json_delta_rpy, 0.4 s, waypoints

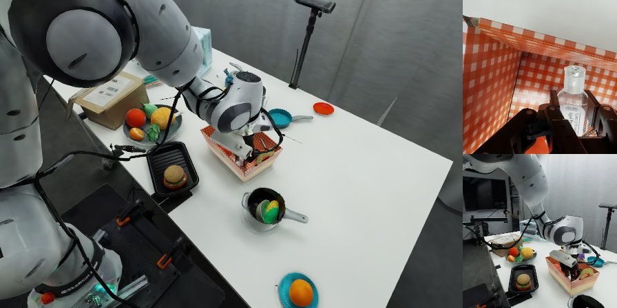R 549 -80 32, -3 1 -100, -1 100 1, 32. Camera 99 -391 698, 51 41 -75, 62 -78 0

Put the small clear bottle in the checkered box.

{"arm": {"position": {"x": 12.0, "y": -1.7, "z": -9.6}, "rotation": {"roll": -0.4, "pitch": -1.4, "yaw": 0.5}, "grip": 0.00}}
